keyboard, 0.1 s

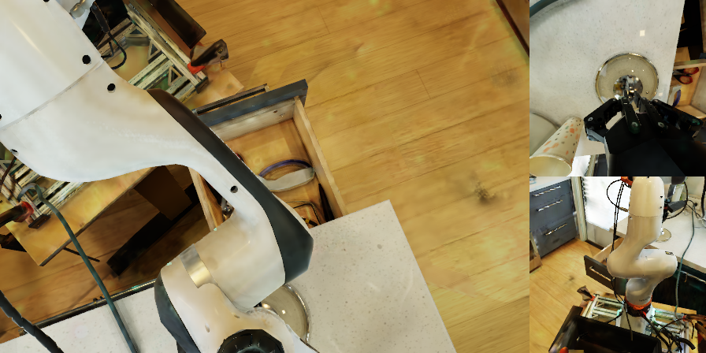R -12 813 -51, 0 100 3, -22 -3 97, 15. Camera 867, 0 97 24, 100 0 0

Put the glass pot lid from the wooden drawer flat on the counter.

> z23
